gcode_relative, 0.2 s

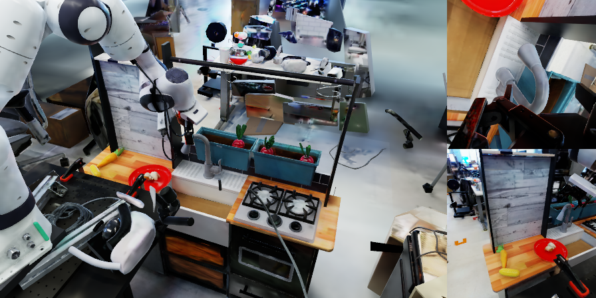R 641 -161 217, 40 11 -91, 80 45 41, 88. Camera -316 -713 927, 75 32 -58, 39 -92 0

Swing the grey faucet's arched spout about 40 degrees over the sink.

G91 G1 X1.2 Y0.7 Z-3.8
